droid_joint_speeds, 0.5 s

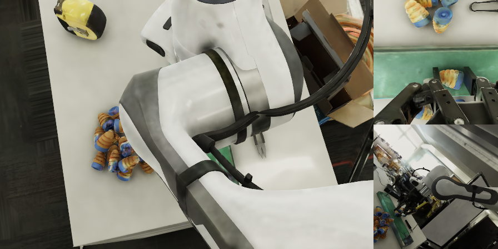R joints -7 38 19 -93 -14 127 -81, 680 103 40, -1 0 -100, -99 -12 1, 37. Camera 462 148 700, 26 -2 -97, -8 -100 0

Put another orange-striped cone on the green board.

[0.01, 0.00, -0.01, 0.00, 0.01, 0.00, -0.01, 0.95]
